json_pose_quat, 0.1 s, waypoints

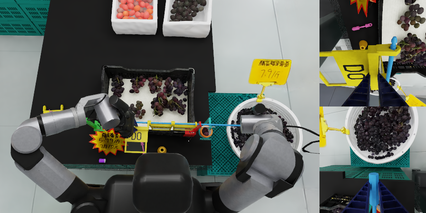R 322 -440 317, 20 -32 -93, -98 2 -21, 17. L 307 88 312, -2 -27 -96, 100 -4 -1, 15. Camera 79 -8 1394, 29 -1 -96, 1 -100 2
{"right": {"position": [0.322, -0.440, 0.317], "rotation": [0.039, 0.675, -0.713, 0.186], "gripper": 0.017}, "left": {"position": [0.307, 0.088, 0.312], "rotation": [0.092, 0.712, 0.688, -0.101], "gripper": 0.015}}

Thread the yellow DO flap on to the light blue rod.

{"right": {"position": [0.322, -0.439, 0.318], "rotation": [0.040, 0.677, -0.711, 0.185], "gripper": 0.000}, "left": {"position": [0.307, 0.085, 0.313], "rotation": [0.095, 0.714, 0.687, -0.100], "gripper": 0.000}}
